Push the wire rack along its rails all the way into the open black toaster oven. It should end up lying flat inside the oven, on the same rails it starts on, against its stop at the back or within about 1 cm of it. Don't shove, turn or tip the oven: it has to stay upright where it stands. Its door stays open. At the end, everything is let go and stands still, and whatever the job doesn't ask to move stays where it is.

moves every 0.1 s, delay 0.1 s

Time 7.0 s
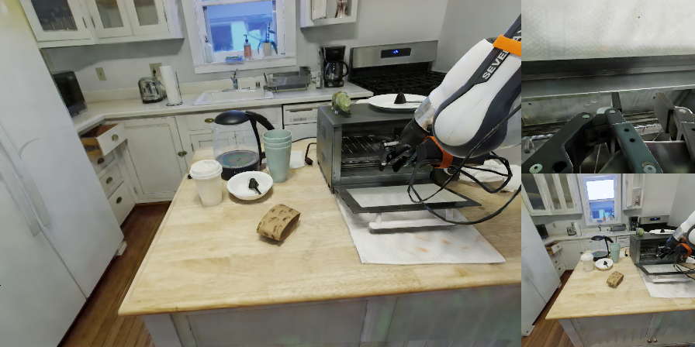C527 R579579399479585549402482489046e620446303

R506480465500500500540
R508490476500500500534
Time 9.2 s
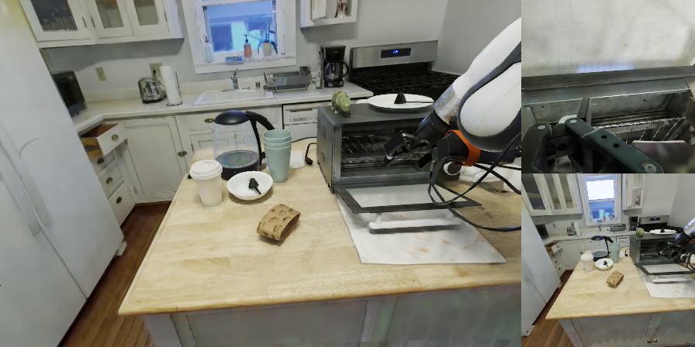C527 R580574390479585549402482490088e622441293

hold
hold
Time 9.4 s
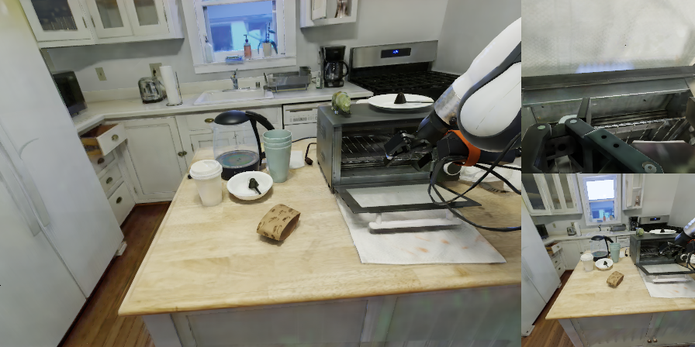C527 R580574390479585549402482490088e622441293

hold
hold
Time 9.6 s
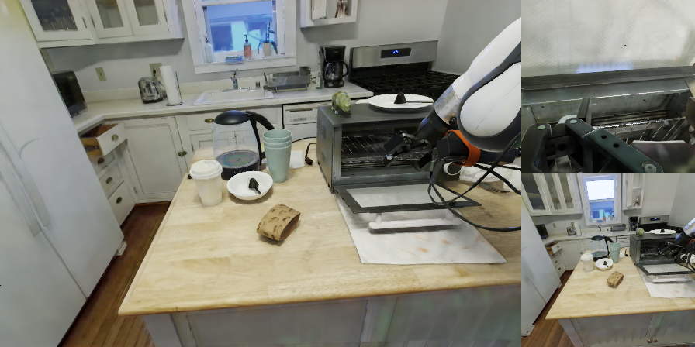C527 R580574390479585549402482490088e622441293

hold
hold
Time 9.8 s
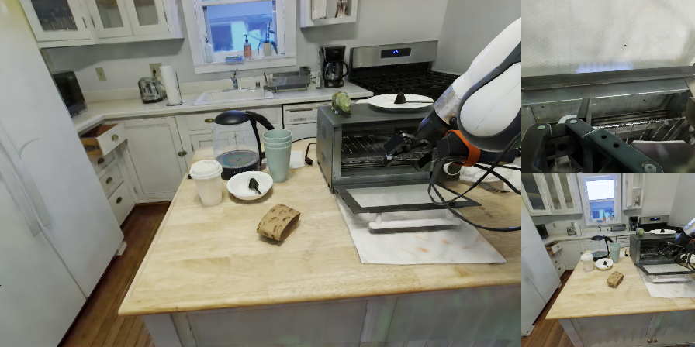C527 R580574390479585549402482490088e622441293

hold
hold
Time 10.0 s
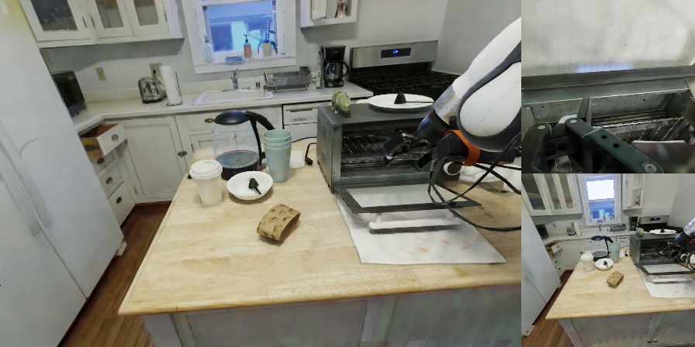C527 R580574390479585549402482490088e622441293

hold
hold
